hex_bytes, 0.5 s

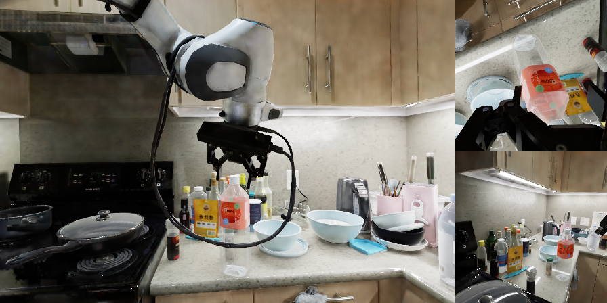R 14 78 552, -10 86 50, -95 -24 22, 75. Camera 387, 0 1 100, 100 2 0

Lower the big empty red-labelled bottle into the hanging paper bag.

5A28338F180D6056504C9
